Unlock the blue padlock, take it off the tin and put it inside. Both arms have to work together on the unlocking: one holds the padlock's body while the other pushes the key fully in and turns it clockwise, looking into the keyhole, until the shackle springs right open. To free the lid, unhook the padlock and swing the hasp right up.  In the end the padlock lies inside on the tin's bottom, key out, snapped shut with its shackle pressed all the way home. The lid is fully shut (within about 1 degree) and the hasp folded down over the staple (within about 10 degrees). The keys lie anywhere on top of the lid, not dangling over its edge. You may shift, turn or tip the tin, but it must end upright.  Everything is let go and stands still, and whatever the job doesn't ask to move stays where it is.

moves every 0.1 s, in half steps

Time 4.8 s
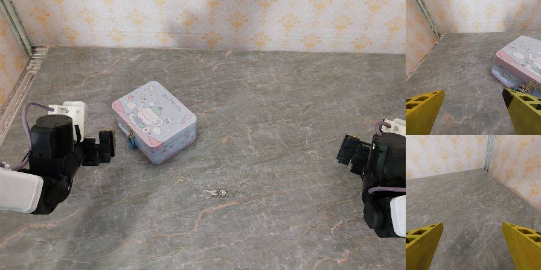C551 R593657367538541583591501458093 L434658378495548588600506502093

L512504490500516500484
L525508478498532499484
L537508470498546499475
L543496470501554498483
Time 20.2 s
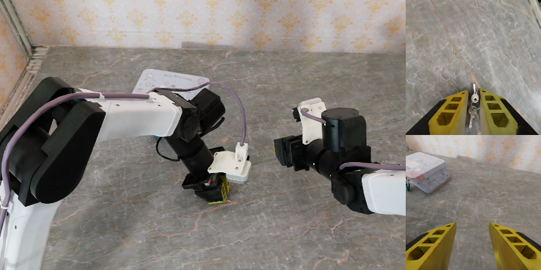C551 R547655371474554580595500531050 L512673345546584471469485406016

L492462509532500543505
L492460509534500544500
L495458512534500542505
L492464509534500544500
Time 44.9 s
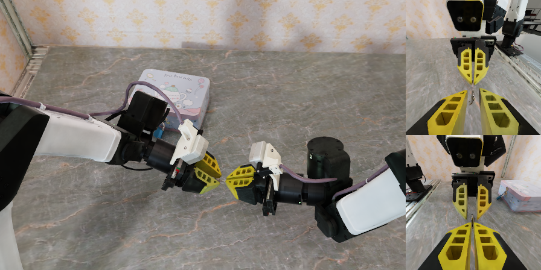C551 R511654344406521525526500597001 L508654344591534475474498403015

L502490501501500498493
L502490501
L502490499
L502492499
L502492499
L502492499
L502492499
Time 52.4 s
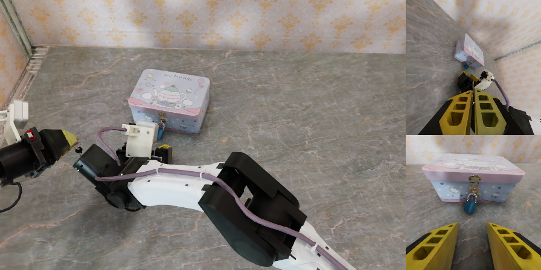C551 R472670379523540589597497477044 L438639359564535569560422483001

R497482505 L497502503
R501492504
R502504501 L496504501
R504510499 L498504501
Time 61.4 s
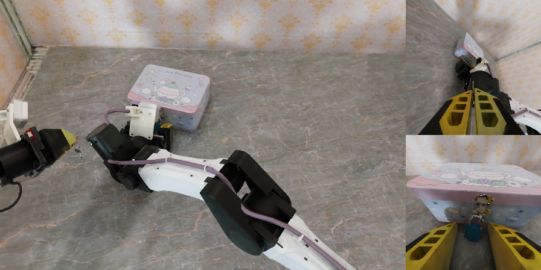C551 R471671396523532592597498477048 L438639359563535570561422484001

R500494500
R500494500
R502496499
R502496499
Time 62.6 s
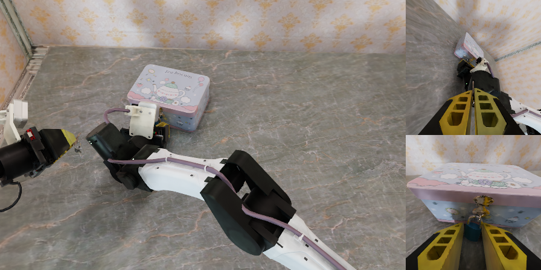C551 R471671396523532592597498477026 L438639359563535570561422484001

R506498500500500500474
R506498500500500500474
R506498498499500498474
R504498499
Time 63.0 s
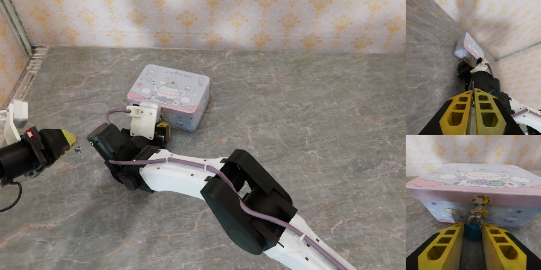C551 R471671396522532592597499477026 L438639359563535570561422484001

hold
hold
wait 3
R522496489498494499490
R544494478498486499490
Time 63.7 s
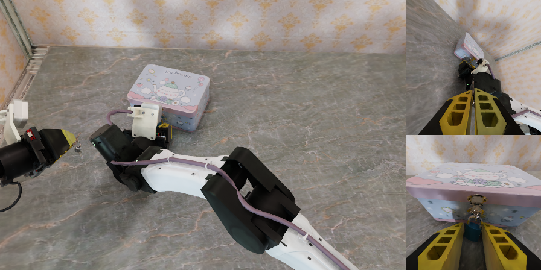C551 R474671394522533592597496478026 L438639359563535570561422484001

R555494473496472499490
R546490480499462504490
R529488487498452509490
R518488490499446511490
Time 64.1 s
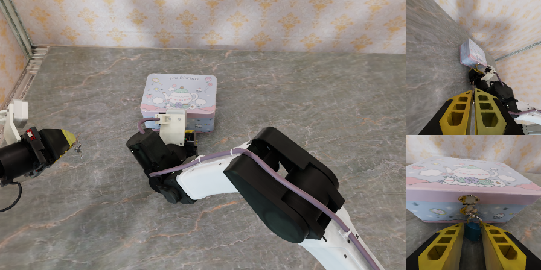C551 R487671389509538592599492494026 L438639359563535570561422484001

R512488492499442511490
R514486490499442511490
R520486483498440509490
R527486477498440509490
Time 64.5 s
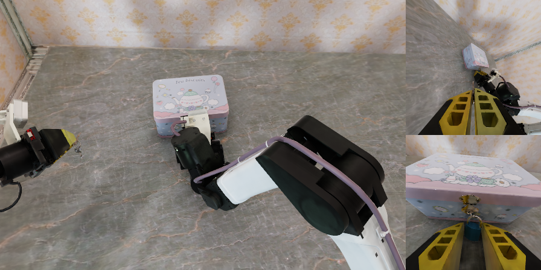C551 R497671386485543589598494519025 L438639359563535570561422484001

R534486473498438509490
R538486467497438509490
R514486477500452508490
R514486471500454508490
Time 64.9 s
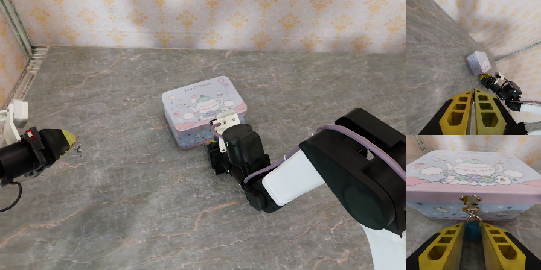C551 R508672382466547582592497540025 L438639359563535570561422484001

R516486464500452508490
R517486461500456506490
R528486460499460504490
R528486454499462504490
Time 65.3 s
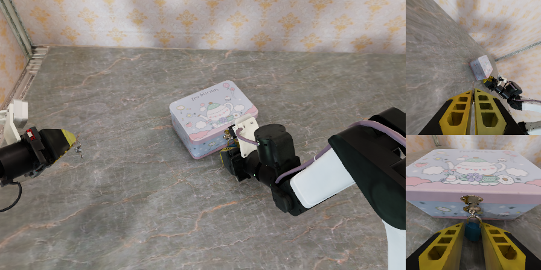C551 R517672376453549573584500554025 L438639359563535570561422484001

R523486451499464504490
R523486445499468504490
R521486437499472504490
R517488438501476504490
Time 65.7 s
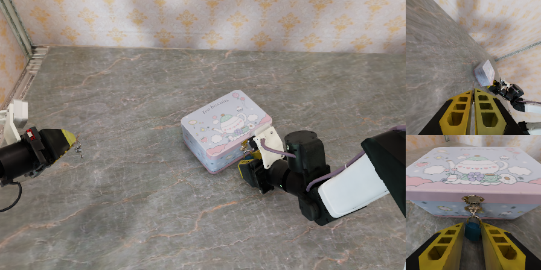C551 R525672367446552566578502562025 L438639359563535570561422484001

R511488434502480506490
R506488429504484505490
R501486435504486505490
R495488435504490505490
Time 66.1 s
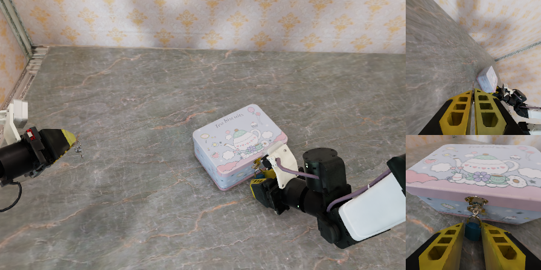C551 R530672355443553563575503566025 L438639359563535570561422484001

R490488440504494505490
R486488446504496505490
R482490455504500505490
R481492466504502505490
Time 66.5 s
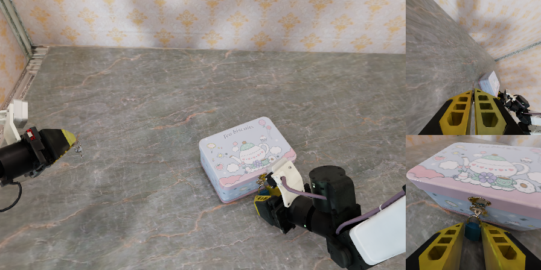C551 R530672346443553562574501567025 L438639359563535570561422484001

R481492472504504507490
R483494480502506508490
R485494484500506508490
R485494484500504506490
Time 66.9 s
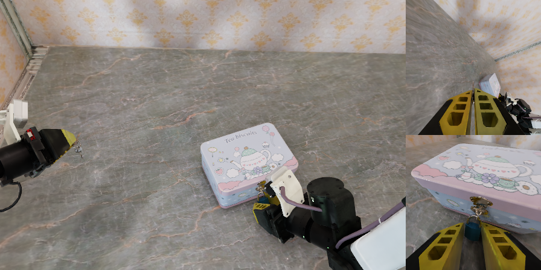C551 R530672342444552564576501565025 L438639359563535570561422484001

R485496484500504506490
R484496482498504507490
R484498482498504507490
R485498486498502507490
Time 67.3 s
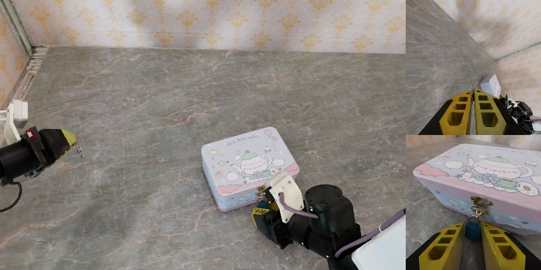C551 R529672339445552565577500564025 L438639359563535570561422484001

R487498491498502507490
R488498495497502505490
R486498496
R486498496
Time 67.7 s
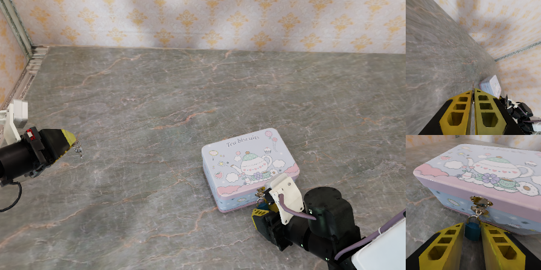C551 R529672339446552566578500563025 L438639359563535570561422484001

R486498496498498507490
R489498497
R491498498
R491498498
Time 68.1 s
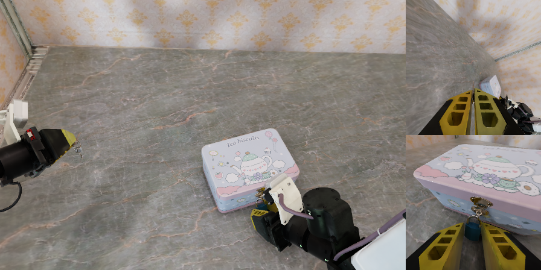C551 R528672339446552566578502563025 L438639359563535570561422484001

R492498500
R494498500
R494498500
R496498501
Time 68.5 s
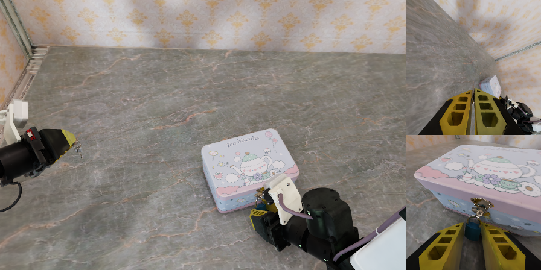C551 R528672339445551566578503563025 L438639359563535570561422484001

R496498501
hold
hold
hold
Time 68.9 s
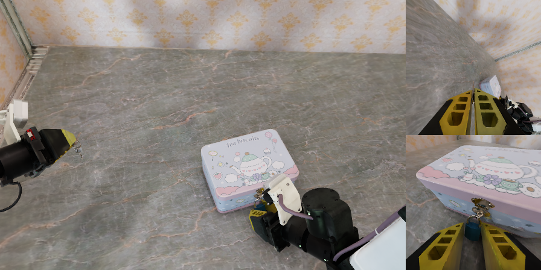C551 R527672338444551565577503564025 L438639359563535570561422484001

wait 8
R501498502499502498514
R501498502499502498510
R501498502494506494515
R501494504489510491505
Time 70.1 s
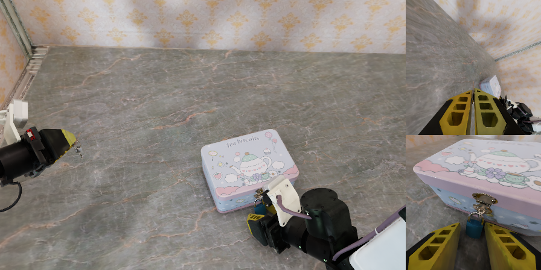C551 R527673337444554563577504564038 L438639359563535570561422484001

R502490506483518486500
R508492506475528480500
R517504501468532476500
R524512497462536472500
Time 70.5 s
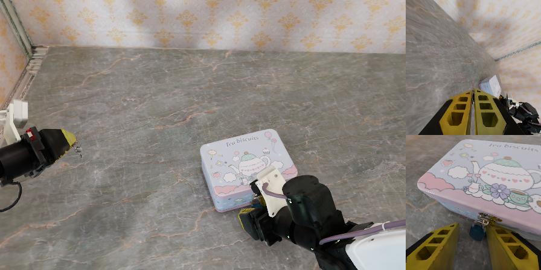C551 R524670339452563561581505559040 L438639359563535570561422484001

R530516495462538470500
R531514493462538470500
R533512490463538469500
R534512490463538467500
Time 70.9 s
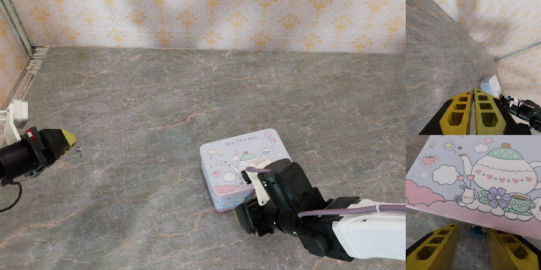C551 R524670339467578554588505547040 L438639359563535570561422484001

R534516488471530473500
R534516488482522481500
R534516488489516485500
R527510492494512487500
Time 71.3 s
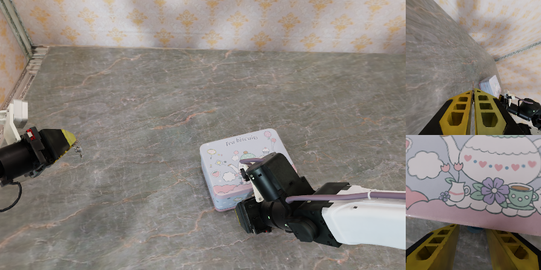C551 R526671338476585548592503540040 L438639359563535570561422484001

R520504498499510490500
R517502501502508491500
R513500502502506493500
R507498504
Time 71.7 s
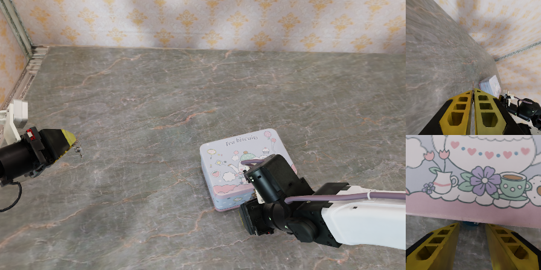C551 R528672338481586548593500537040 L438639359563535570561422484001

R503498503
R499496502
hold
hold
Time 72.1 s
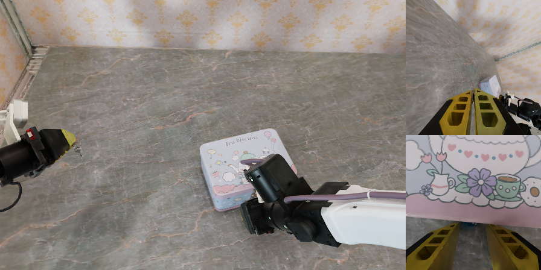C551 R528672338482586549593499536040 L438639359563535570561422484001

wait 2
R496500501503510503500
R494500502506520505500
R493502504507528504496
R494502508510534505500
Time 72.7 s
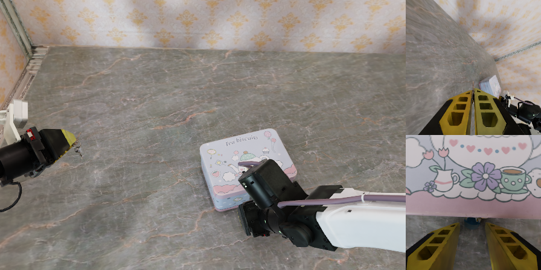C551 R527672337485585550596499529038 L438639359563535570561422484001

R496498514511534507495
R494494516511534509500
R497492518511526507500
R496492516510518505500
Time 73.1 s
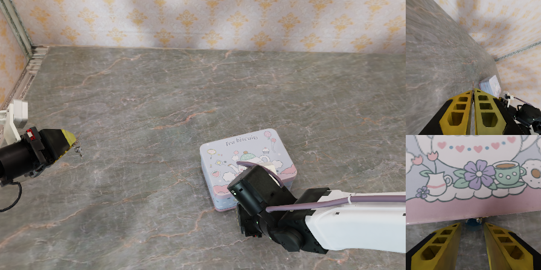C551 R527673337491584554599500516034 L438639359563535570561422484001

R500494513507510504481
R499494511506506505481
R497496509505504503491
R497496509505504503493
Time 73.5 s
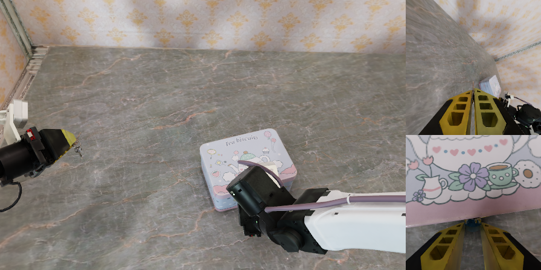C551 R527673338492583555599500514023 L438639359563535570561422484001

R497496509505502503493
R496496507505502503493
R497496505503500503477
R497496505
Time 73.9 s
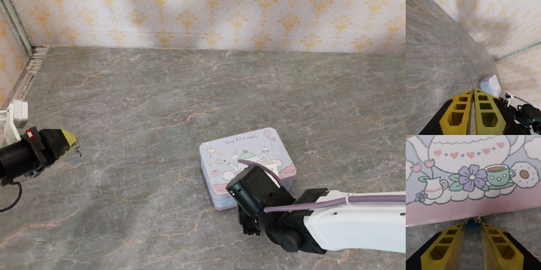C551 R527672338492582557599501513023 L438639359563535570561422484001

hold
hold
hold
hold
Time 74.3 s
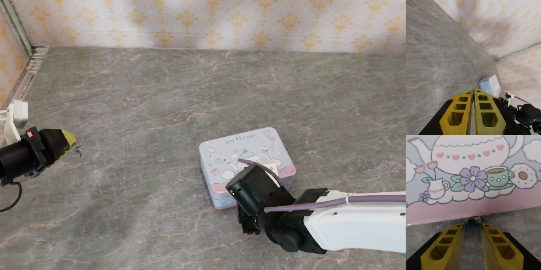C551 R526672339492582557599501513023 L438639359563535570561422484001

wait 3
R499488498489500503490
R498476499479500506490
R495464497469500509490
R494458495464500513490
